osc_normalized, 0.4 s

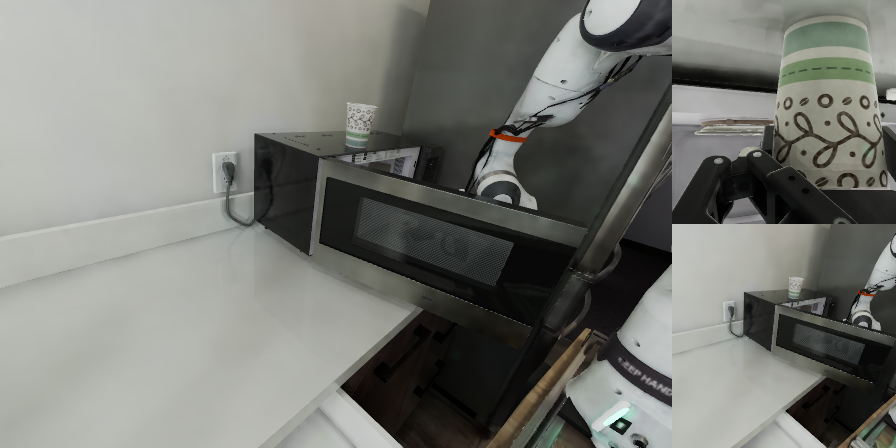R 563 -77 78, 76 48 -44, -54 84 -2, 75. Camera 61 602 449, 70 -58 -42, -59 -80 12

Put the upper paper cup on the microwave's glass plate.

[-0.003, -0.001, 0.000, -0.002, -0.001, 0.005, -0.71]
